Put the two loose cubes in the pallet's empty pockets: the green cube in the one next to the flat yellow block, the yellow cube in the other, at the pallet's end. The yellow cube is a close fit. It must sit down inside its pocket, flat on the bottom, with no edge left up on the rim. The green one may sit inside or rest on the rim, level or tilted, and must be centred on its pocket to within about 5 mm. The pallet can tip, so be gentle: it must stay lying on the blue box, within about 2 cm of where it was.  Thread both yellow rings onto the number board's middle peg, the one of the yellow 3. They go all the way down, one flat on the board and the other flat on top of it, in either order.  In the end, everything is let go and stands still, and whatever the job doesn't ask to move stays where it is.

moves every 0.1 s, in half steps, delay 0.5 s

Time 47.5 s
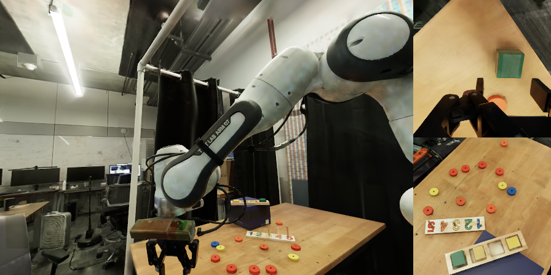C491 R475574369500600504402500518056e573454325

R483500512506504498500
R483498512506504498500
R483498512506504498500
R487500510504504499500
R490502507
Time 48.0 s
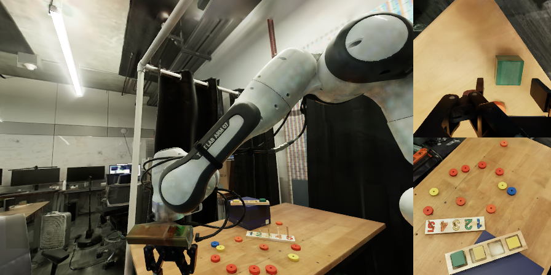C491 R474576367501600504402500518056e572454325

R495502504
hold
hold
R506496498
R506496498
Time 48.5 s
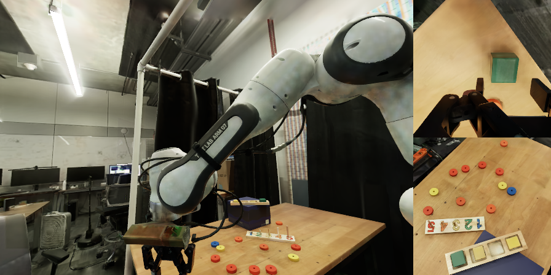C491 R472576368500600506402499520056e571455325

R506496498
R506496498
R504498499
R504496499
R504496499
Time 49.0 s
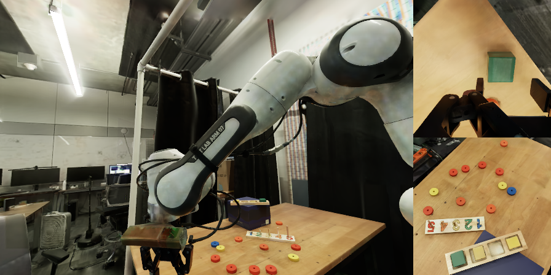C491 R471576369501600507402499520056e569455326

R503510497
R503524495
R503536495
R501544496
R497546497
R494542500
R494538500
R494534500
R494532500
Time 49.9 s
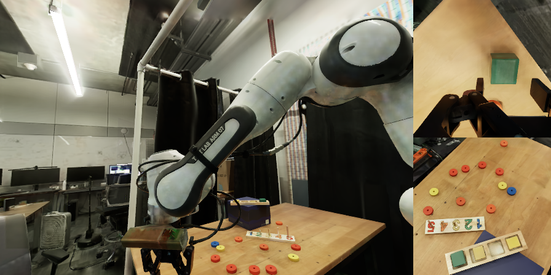C491 R472578368502600506402501520056e569456326

R496530499
R496526499
R496524499
R496520499
R496516499
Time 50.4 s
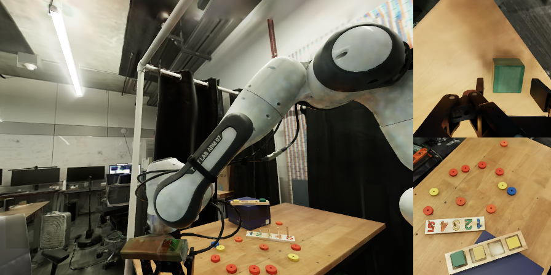C491 R472583368503600506402502520056e566457326

R496514499
R496514499
R497514499
R497510499
R499504498
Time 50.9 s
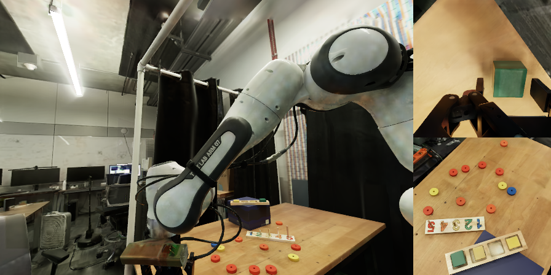C491 R472585368503600506402502520056e565458327

hold
hold
hold
R500498500500498500460
R500500500500498500460
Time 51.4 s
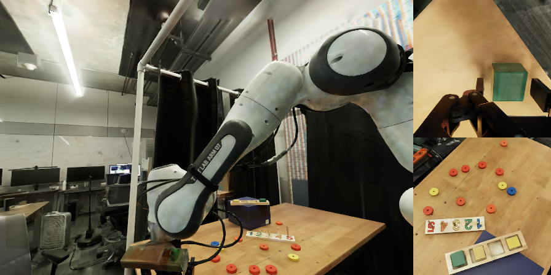C491 R472587368501600507402500520056e565458327

R500500500500498500460
R500500500500498500460
R500502500500500500464
R500502500500500500464
R500502500500500500464
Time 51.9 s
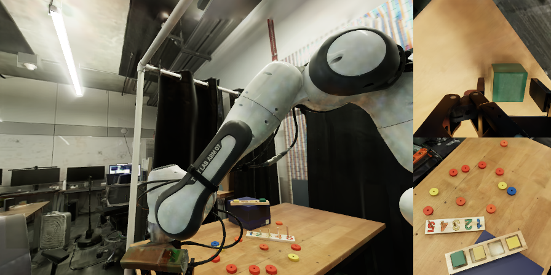C491 R472587368501600507402500520049e565458327

hold
R504480507
R508456512
R523446535
R539438557
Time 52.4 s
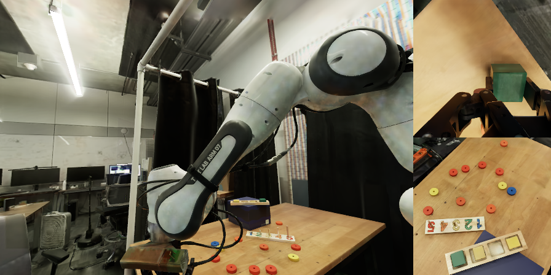C491 R472587368501600507402500520037e565458327

R554440573
R563448581499496496490
R567454580498494494490
R567460575496494495490
R551470549497494497490
R551470549497494497490
R551468551497494497490
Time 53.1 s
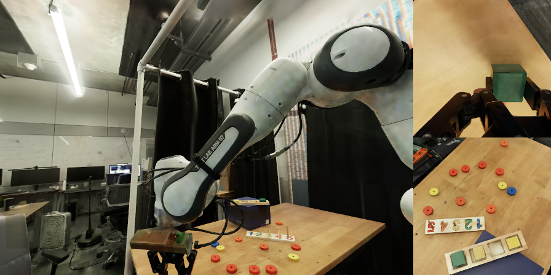C491 R474580376500600508402498522037e569456328

R559464561497494497490
R548468548495496497490
R550468552495496497490
R550466554495496497490
R553462563495494497490
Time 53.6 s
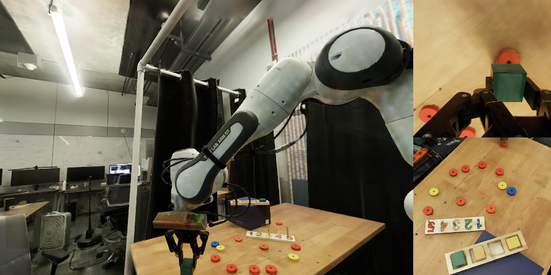C491 R483575390500600508402499521037e574454330

R543468550495494497490
R542464554496496499490
R543464558497496499490
R548460567497496497490
R537466553495496497490
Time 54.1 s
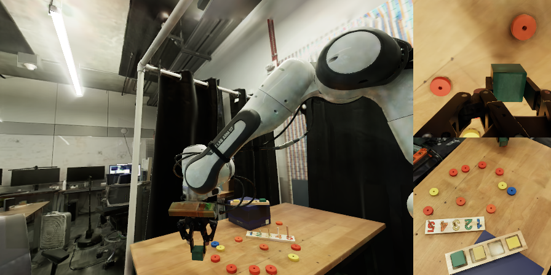C491 R491571401501600508402499521037e577453332

R539466557495494497490
R540464561495494497490
R547462569495494497490
R536468556495496497490
R537468558495496497490
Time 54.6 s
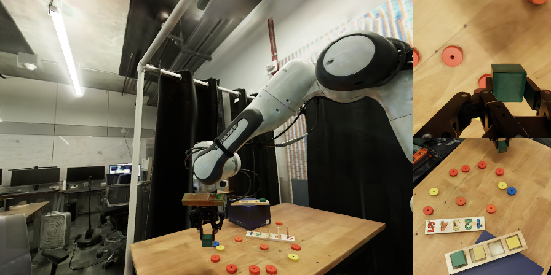C491 R499567413501600509402499521037e580452334

R536470562495494497490
R542468573495494497490
R534474561497496497490
R535476565
R535476567495496497490
